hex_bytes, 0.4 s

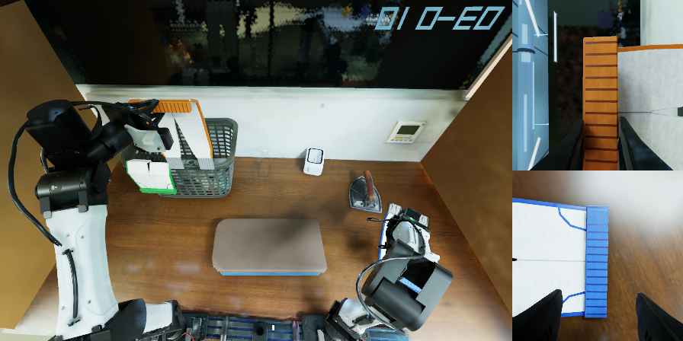R 469 784 223, 36 91 -22, -50 -2 -86, 61. L -234 283 429, 47 2 88, 0 100 -2, 27. Camera 862, -1 76 65, 100 2 0

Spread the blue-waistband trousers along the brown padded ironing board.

80A8038037FB8078036F68027F4802800800800FFF
